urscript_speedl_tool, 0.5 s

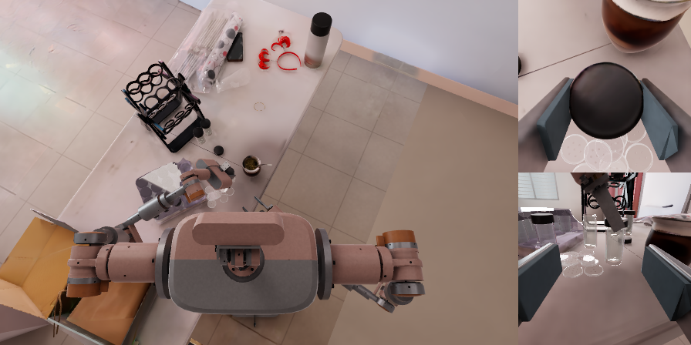R -45 1267 304, -69 4 73, 73 -1 69, 60. L -141 1263 443, 39 85 34, 66 -1 -75, 44. Camera 1355, -1 94 33, 100 1 0

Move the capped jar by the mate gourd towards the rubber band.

speedl(in_tool([0.000, -0.001, 0.000, 0.00, 0.00, 0.00]), a=5) # right
rq_move(61) # right
speedl(in_tool([0.099, -0.048, -0.030, 0.00, 0.01, 0.01]), a=5) # left
rq_move(255) # left
